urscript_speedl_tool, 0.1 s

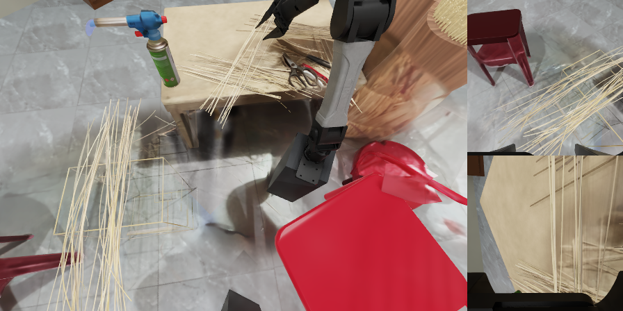R 104 497 696, -61 72 33, 64 70 -32, 46. L -290 367 -167, -69 65 32, 43 1 90, 74. Camera 608, 0 93 38, 100 0 0

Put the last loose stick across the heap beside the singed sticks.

speedl(in_tool([0.001, 0.012, 0.014, 0.00, -0.04, 0.00]), a=5) # right
rq_move(100) # right
speedl(in_tool([0.000, 0.000, 0.000, 0.00, 0.00, 0.00]), a=5) # left
rq_move(1) # left
